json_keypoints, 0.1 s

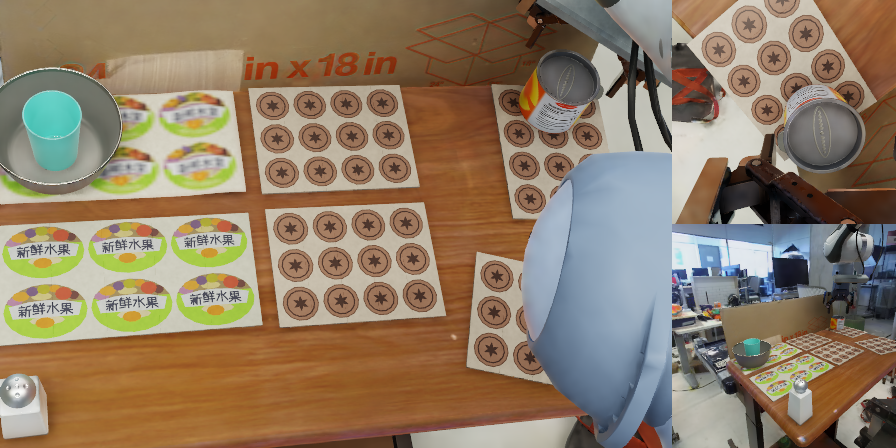R 710 -231 78, 1 2 -100, 58 82 2, 85. Camera 159 196 861, 43 -20 -88, -8 -98 19
{"arm": {"points": [709.3, -233.4, 197.9, 679.8, -274.3, 77.0, 740.3, -188.2, 78.9]}}

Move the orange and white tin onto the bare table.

{"arm": {"points": [712.9, -234.1, 194.2, 681.8, -277.8, 74.6, 741.5, -191.2, 73.7]}}
